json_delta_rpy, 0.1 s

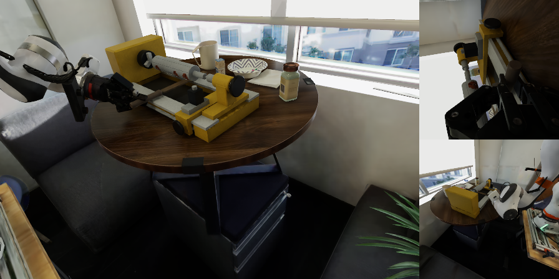R 517 9 62, 49 -83 -28, -3 31 -95, 20. Camera 218 -588 370, 54 59 -60, 67 -73 -11

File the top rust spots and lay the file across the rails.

{"arm": {"position": {"x": 1.7, "y": -0.2, "z": 0.1}, "rotation": {"roll": -0.2, "pitch": 0.0, "yaw": 0.5}, "grip": 0.00}}
